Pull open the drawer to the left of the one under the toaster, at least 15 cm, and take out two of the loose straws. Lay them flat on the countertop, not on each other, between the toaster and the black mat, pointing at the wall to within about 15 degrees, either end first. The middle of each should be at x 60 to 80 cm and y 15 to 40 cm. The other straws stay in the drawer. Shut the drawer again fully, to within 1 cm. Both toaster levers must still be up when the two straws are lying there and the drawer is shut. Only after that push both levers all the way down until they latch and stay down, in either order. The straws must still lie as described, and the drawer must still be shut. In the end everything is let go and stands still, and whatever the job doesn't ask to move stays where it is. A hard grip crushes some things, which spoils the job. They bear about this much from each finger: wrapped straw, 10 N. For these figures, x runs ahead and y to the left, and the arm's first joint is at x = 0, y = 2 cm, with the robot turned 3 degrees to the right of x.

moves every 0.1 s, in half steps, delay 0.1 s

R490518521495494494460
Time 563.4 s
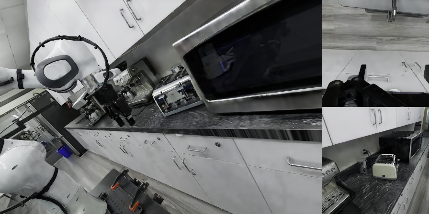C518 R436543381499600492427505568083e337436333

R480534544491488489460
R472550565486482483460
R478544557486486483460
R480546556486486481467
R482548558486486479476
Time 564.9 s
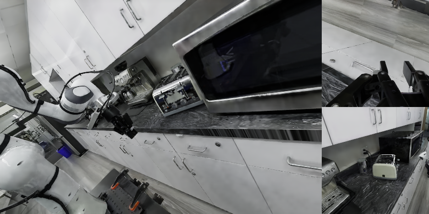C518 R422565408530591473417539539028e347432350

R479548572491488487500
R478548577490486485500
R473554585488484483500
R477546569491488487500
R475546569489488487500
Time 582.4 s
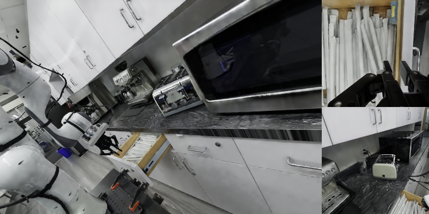C518 R369592442529596501433521428018e365435377

hold
hold
hold
hold
hold
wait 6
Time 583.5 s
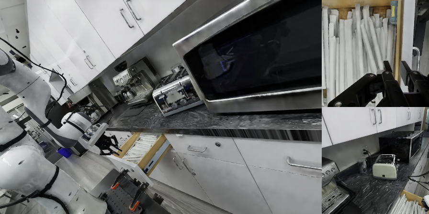C518 R369592442529596501433521428018e365435377

hold
hold
hold
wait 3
R524504518501498508500
R546508536500496518500
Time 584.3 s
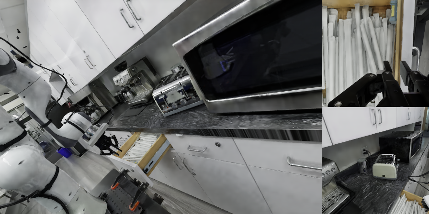C518 R369592442529596500433520429018e366435378

R566512552499492526500
R551514543501492526500
R551528547501492530500
R547538547501490532500
R548542553501490534500
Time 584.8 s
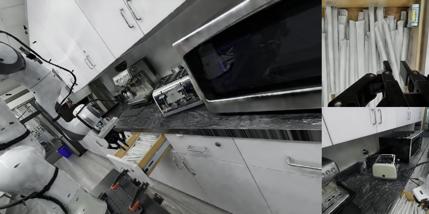C518 R380594448519598499433512427018e374438381

R537536546503490530500
R522542538504492524500
R507546527506494517500
R498546522505494514500
R498542518507492511500
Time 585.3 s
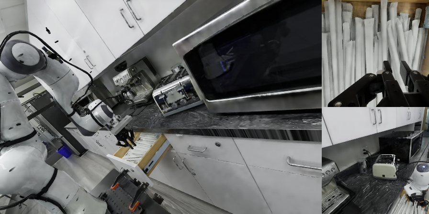C518 R387601453506600497433502426018e388444386

R498534520507492509500
R500528518507492507500
R502522518507492505500
R502520518509492505500
R502518518509492505500
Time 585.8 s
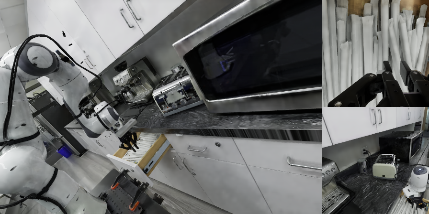C518 R387607453502600496433498425018e394449389

R502516518509492505500
R502510518508494503500
R500506516508494503500
R500500516508494501500
R499498514508494501500
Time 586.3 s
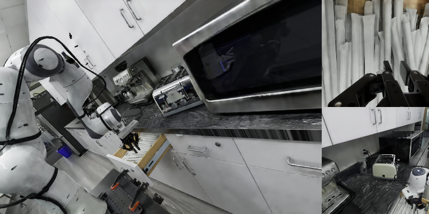C518 R387610454500600496434497425018e396452391

R499496514508494501500
R501496514508494501500
R501496510506494501500
R501498506504496500500
hold
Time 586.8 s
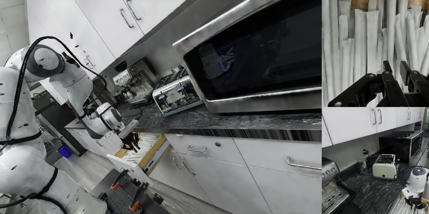C518 R387610456500600499435499424018e397452391

hold
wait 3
R500508498
R502516500
R502520500
R500524502
